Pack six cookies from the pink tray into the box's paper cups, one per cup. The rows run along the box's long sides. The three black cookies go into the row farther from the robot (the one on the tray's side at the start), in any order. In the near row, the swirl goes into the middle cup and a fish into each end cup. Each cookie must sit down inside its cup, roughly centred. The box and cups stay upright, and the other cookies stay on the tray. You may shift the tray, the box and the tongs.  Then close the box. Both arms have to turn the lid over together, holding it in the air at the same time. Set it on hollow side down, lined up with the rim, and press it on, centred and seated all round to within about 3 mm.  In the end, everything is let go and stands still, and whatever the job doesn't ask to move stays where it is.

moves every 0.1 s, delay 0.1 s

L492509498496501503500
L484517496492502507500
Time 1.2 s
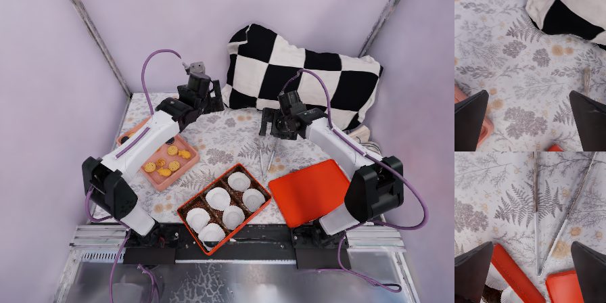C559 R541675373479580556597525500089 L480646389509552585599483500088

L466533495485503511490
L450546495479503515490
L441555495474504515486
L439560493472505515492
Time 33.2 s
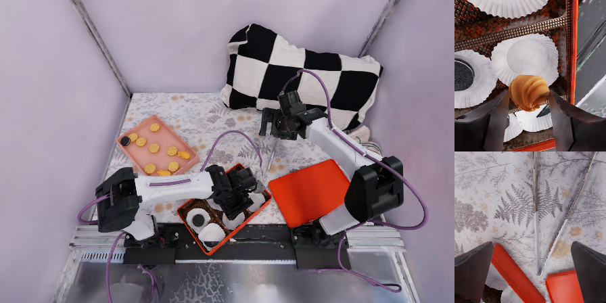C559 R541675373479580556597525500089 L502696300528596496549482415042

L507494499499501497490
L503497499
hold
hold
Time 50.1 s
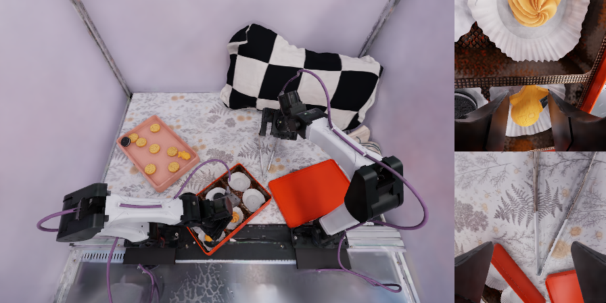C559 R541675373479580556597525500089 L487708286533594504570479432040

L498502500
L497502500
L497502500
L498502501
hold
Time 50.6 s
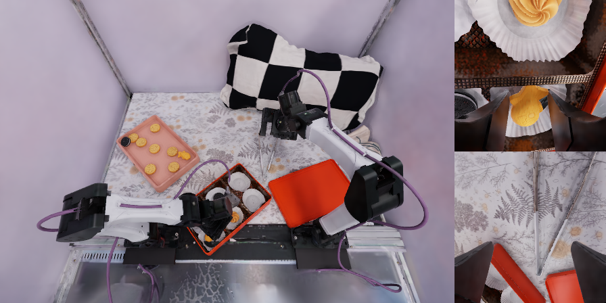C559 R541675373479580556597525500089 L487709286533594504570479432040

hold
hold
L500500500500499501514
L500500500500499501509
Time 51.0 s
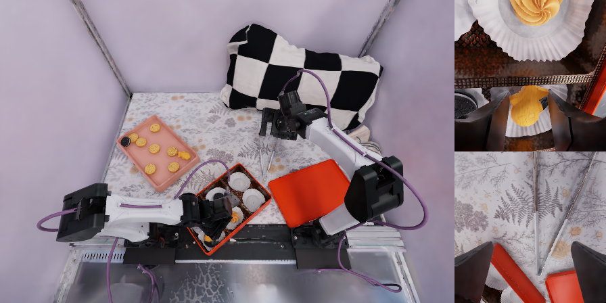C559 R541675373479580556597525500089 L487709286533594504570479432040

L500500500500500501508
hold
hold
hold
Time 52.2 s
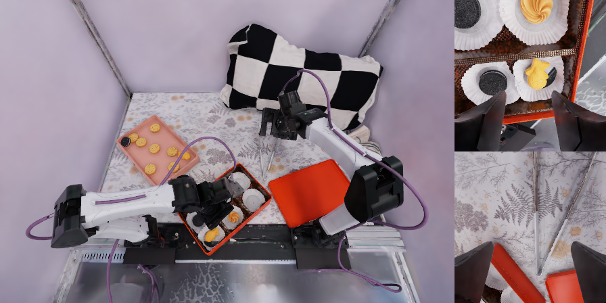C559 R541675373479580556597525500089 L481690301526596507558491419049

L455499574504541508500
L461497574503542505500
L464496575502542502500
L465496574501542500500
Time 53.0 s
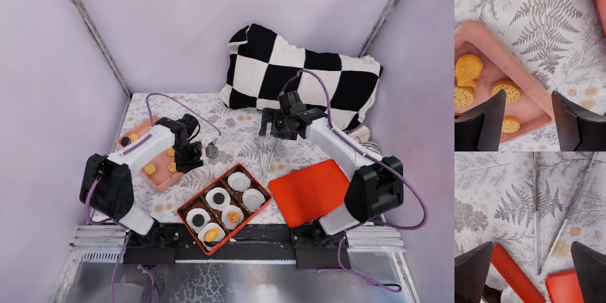C559 R541675373479580556597525500089 L456691349518598501511499401049

L475511554500527493500
L482511538500520493500
L493505516499513494500
L501498505499509494500
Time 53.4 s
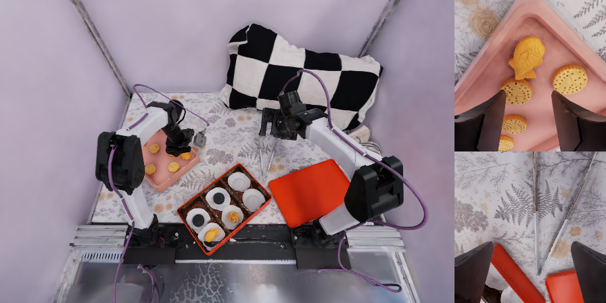C559 R541675373479580556597525500089 L445696368521598498489500401049

L505495499499506495500
L504495497498504496500
L503495496498503496500
L503495496498502496500
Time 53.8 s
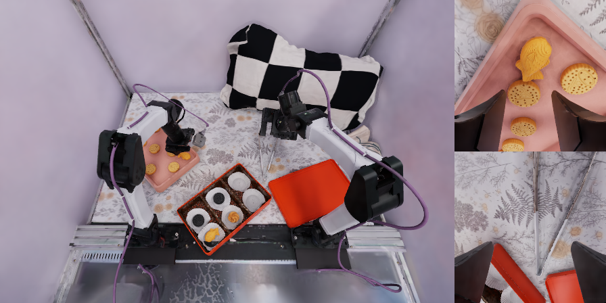C559 R541675373479580556597525500089 L446696369522598498485501401049

L502496496498501497500
L501498497
L500498498
hold
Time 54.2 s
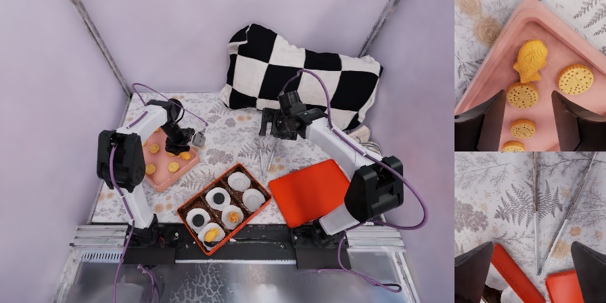C559 R541675373479580556597525500089 L447695368524597496484500401049

hold
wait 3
L500504503502502500500
L500509505503504500500
L500516506503506500504
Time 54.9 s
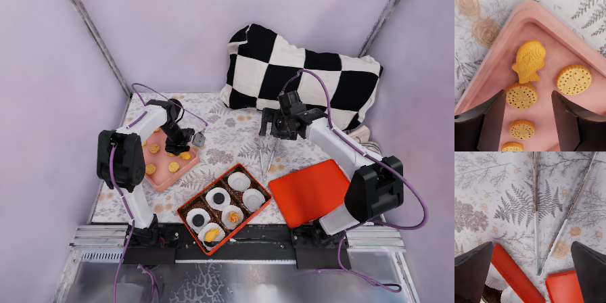C559 R541675373479580556597525500089 L447695368525597495483500401049

L501523505502507500500
L501528501500505500500
L502530498499503501500
L503529497
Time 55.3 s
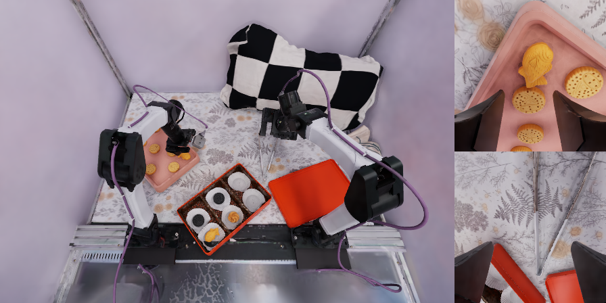C559 R541675373479580556597525500089 L447698369525597496479502402052

L504526497
L504523497499501501500
L503521495
L504516495
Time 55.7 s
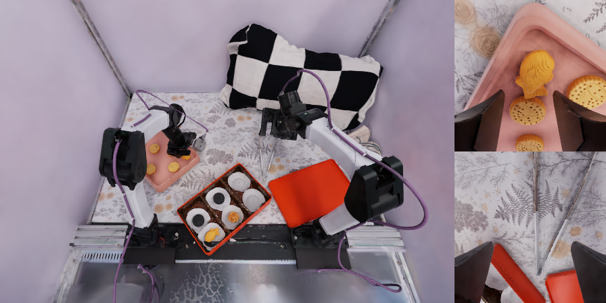C559 R541675373479580556597525500089 L447703369525597496478502402052

L503514494
L503511495
L503511494
L503511494
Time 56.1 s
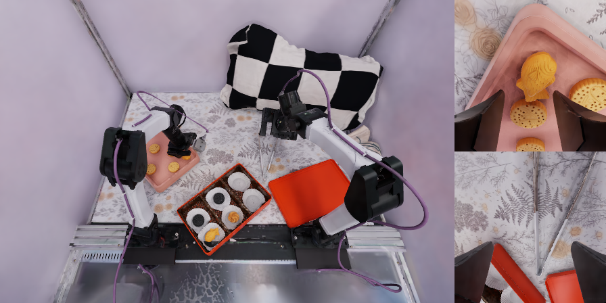C559 R541675373479580556597525500089 L447704369525597497478502402052

L503511494
L503510494
L502507497
L500503499
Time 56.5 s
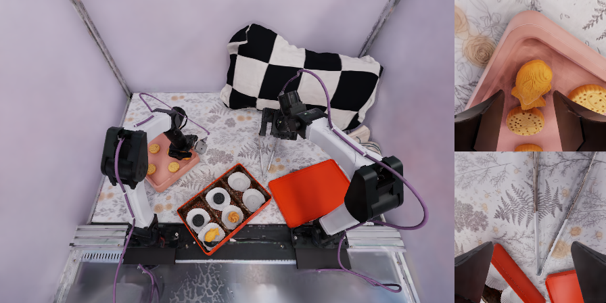C559 R541675373479580556597525500089 L448706368525597495477501403052

hold
hold
hold
hold
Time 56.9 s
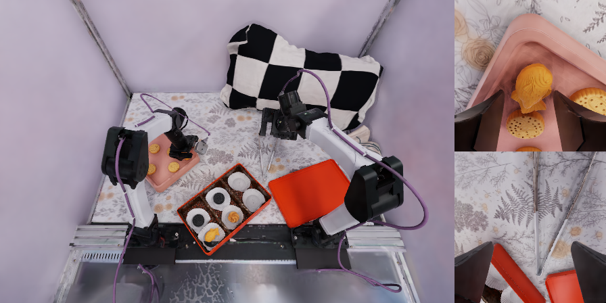C559 R541675373479580556597525500089 L448707368525597495477501403052

hold
hold
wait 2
L499500500499500500467
L499499500499500500467
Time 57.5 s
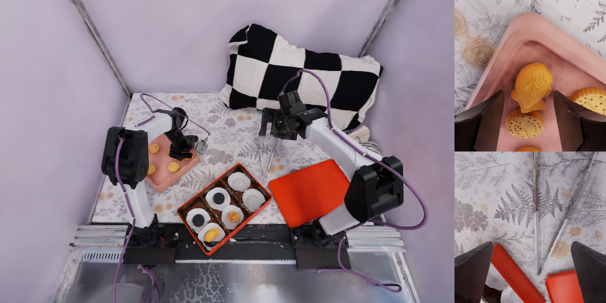C559 R541675373479580556597525500089 L448707368524597495478501403048

L499500500499500500475
L499499500499500500481
L499499500500500500481
L500499500500500500481
L497491496498500500490
L494483492496500501490
L502463487497502501490
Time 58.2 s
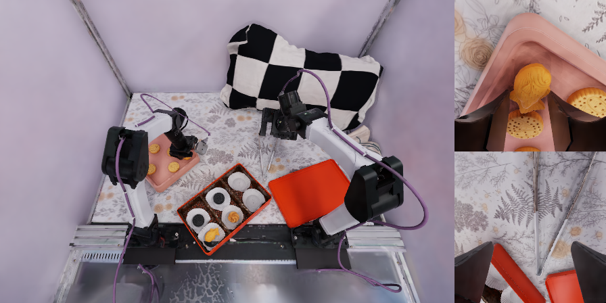C559 R541675373479580556597525500089 L448707367524597493478499403039

L510444487500503500490
L534443479503506500490
L555447470506509499490
L572464458505511499490
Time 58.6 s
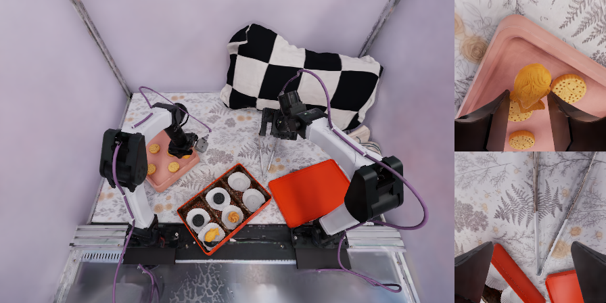C559 R541675373479580556597525500089 L452697363523597490474496403039

L575480453503510499490
L570491451502508499490
L567497450501506500490
L569496453502506499490
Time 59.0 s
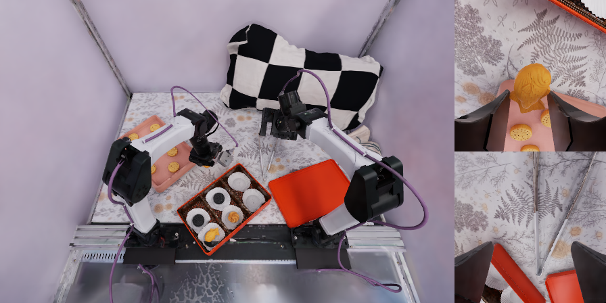C559 R541675373479580556597525500089 L476691348520597487458497409039

L572494455503507497490
L574494457503507496490
L578494461504507495490
L580500462503508495490
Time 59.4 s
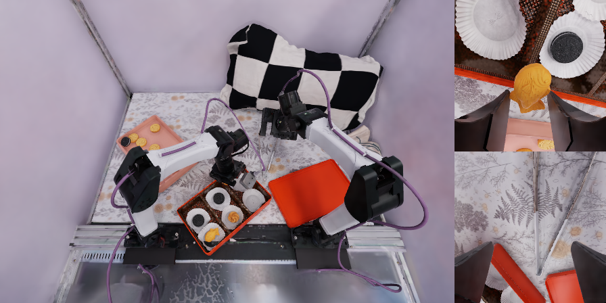C559 R541675373479580556597525500089 L497691330517597484447495415039

L579504462503509495490
L565507470502507495490
L551507479502505495490
L531502492502501495490
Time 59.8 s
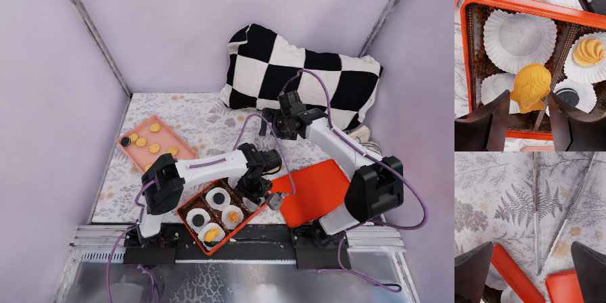C559 R541675373479580556597525500089 L518694317515597482436496423039

L520497501502499495490
L514494504503499495490
L513493505503499495490
L512494505503499495490
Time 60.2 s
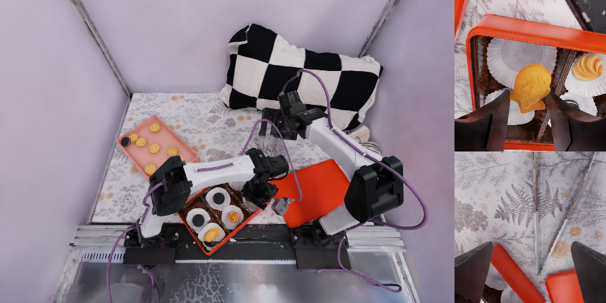C559 R541675373479580556597525500089 L521695315515597482436495423039

L512494505502499495490
L510495504502500495490
L508496503501500496490
L504498502
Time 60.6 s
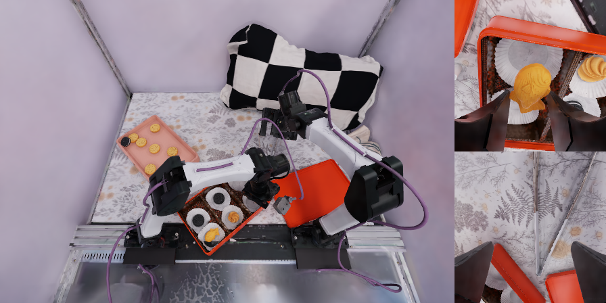C559 R541675373479580556597525500089 L523694316518597484436498423039

L502498501
hold
hold
hold
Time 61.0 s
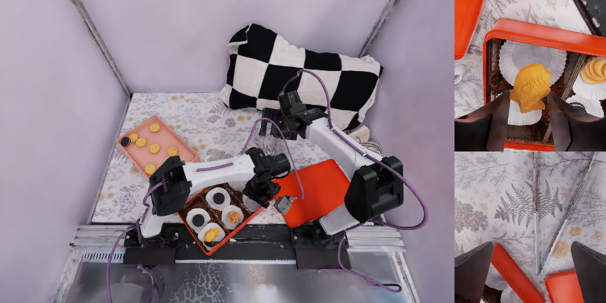C559 R541675373479580556597525500089 L524694316519597484436500423039

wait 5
L502504499500500499490
L505509500501501498490
L505519500
L503530500
L498537498
L496540497
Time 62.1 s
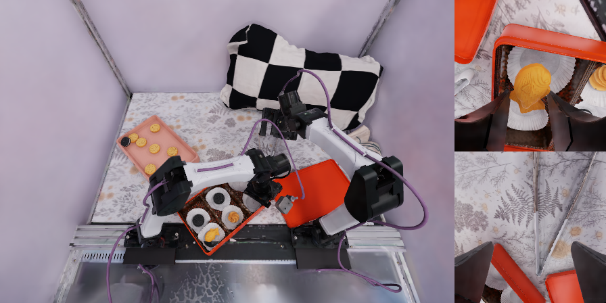C559 R541675373479580556597525500089 L526697317523596486436503423039

L496539497499500503490
L496537496499500503490
L494532496498500504490
L492527495498500504490
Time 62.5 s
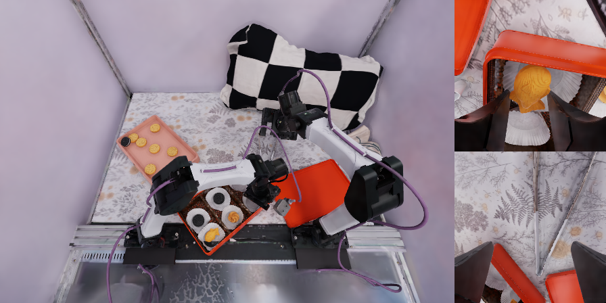C559 R541675373479580556597525500089 L526705317522596485436503423039

L492521495498500504490
L491518494498500504490
L491516494498500504490
L491516494498500504490
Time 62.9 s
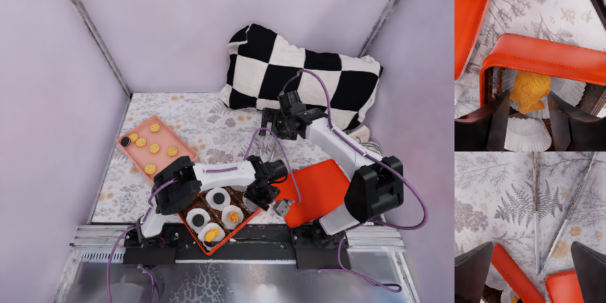C559 R541675373479580556597525500089 L526706317523596486436504423039

L491516494498500505490
L491516494498500505490
L491514495498500504490
L493510495499500503490
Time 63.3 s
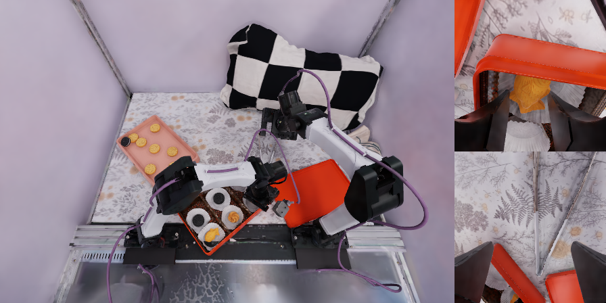C559 R541675373479580556597525500089 L525708317521597485436502423039

L497504497
L502499499
L503498501
L502498502
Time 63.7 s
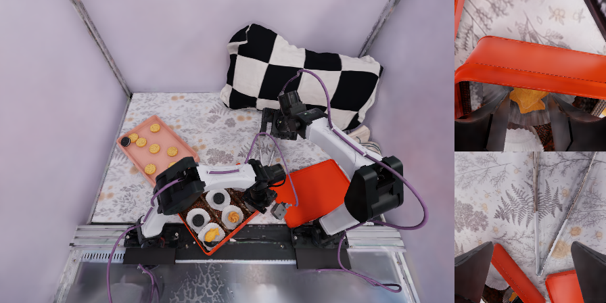C559 R541675373479580556597525500089 L524710316519597484436499423039

L501498502
L501498502
L501498502
L501498502
L501498501
L501498501
L501498502
L501498501
L501498501
L502498501
L501498501
L501498501
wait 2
L501499501500500500514
L500499501500500500509
L500500500500500500507
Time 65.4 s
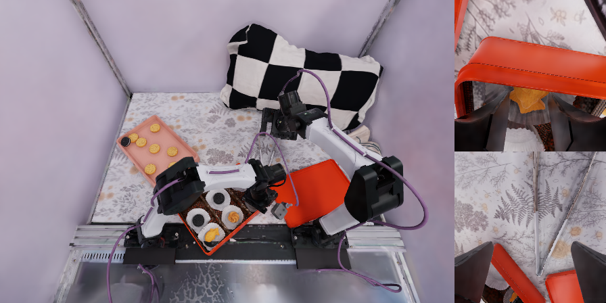C559 R541675373479580556597525500089 L524710316519597484436500423044

hold
L498501499
L498501500
L498501500
L493491498499499503500
L488480496498498505500
L489456497500491506500
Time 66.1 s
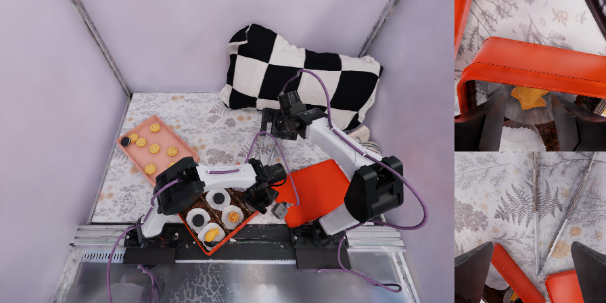C559 R541675373479580556597525500089 L524709316519597484436500423048

L493435499501483505500
L488435507504470503500
L478444514506460502500
L458465520507453504500
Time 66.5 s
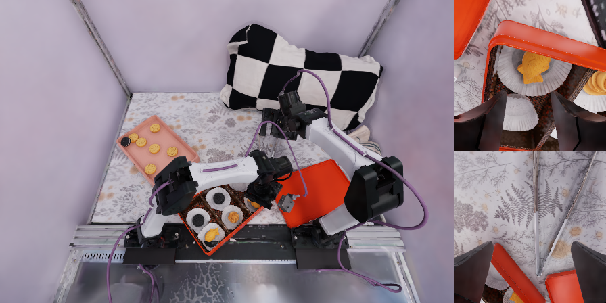C559 R541675373479580556597525500089 L524696317518598488449499414048

L447482527506450506500
L437495531506448507500
L437499532506448506500
L440497531507449505500
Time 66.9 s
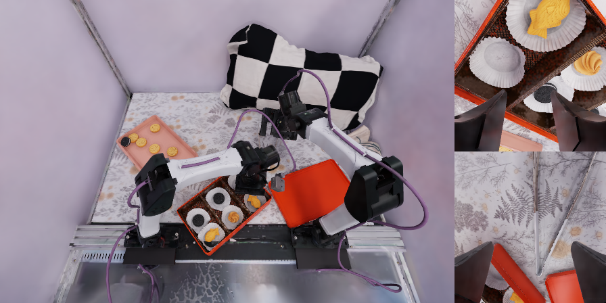C559 R541675373479580556597525500089 L510690323515599500491502400048

L444495531509450503500
L446494532510450501500
L444496532510450502500
L444496532511450501500
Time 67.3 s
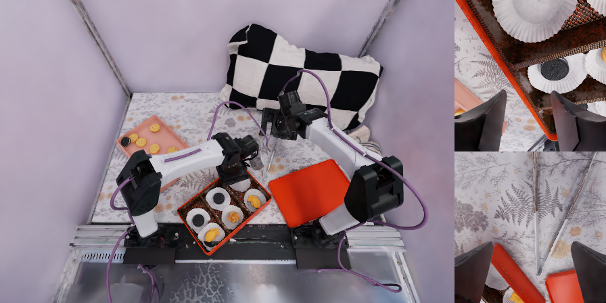C559 R541675373479580556597525500089 L493690331506599510538507408048

L444497532512450502500
L443498531512450502500
L443497531513451502500
L442497531514451502500
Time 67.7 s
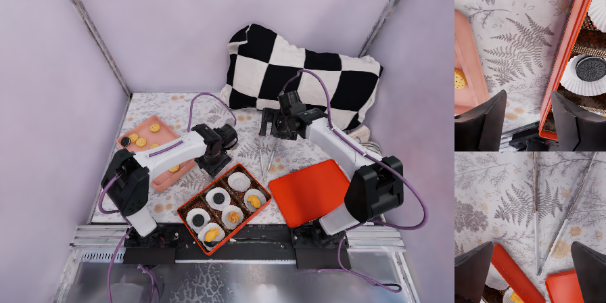C559 R541675373479580556597525500089 L474690341495598519580516442048

L441497531514451502500
L441497531515451502500
L441498531515451503500
L440498530516452503500
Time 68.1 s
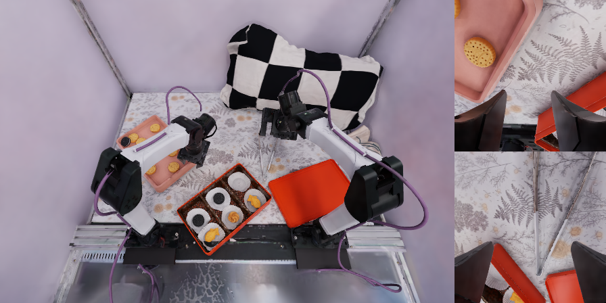C559 R541675373479580556597525500089 L457689351483596523597521487048

L440498530517452504500
L439498530517452504504
L439498530517452505500
L439499531518452505500
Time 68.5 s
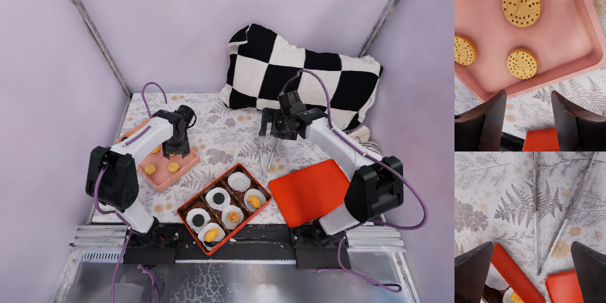C559 R541675373479580556597525500089 L443689358472593524593521529049

L439499533518452506500
L439498536520452507500
L438496537521452508500
L437495536522452509500
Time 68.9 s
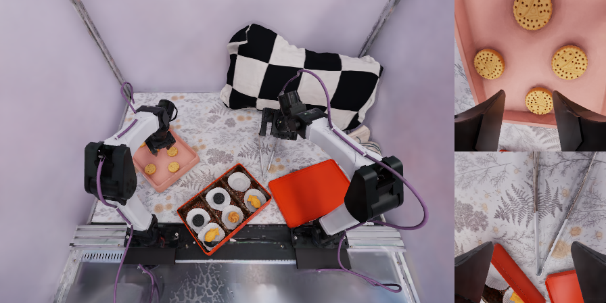C559 R541675373479580556597525500089 L426690366459589520569517570051

L436495535522452509500
L435497534522452510500
L434498533523452511500
L435503531522454512500
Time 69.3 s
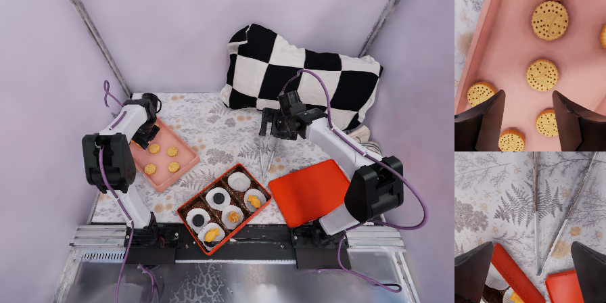C559 R541675373479580556597525500089 L406690377446583512525502597051

L436506528521456513500
L448508521516465512500
L459508515511474511500
L474503507507484509500
